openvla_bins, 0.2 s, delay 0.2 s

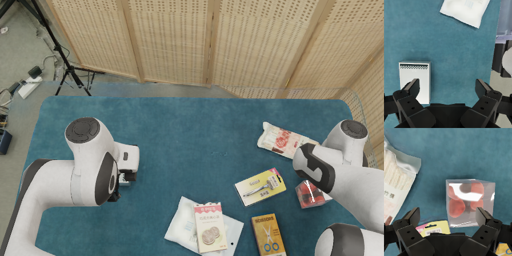R 448 169 1091, 5 51 86, 16 84 -51, 85. L -218 157 903, 1 47 88, 1 88 -47, 85. Camera 1179, 1 -45 -89

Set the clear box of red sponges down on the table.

130 140 129 125 127 128 255 128 128 128 128 128 128 255
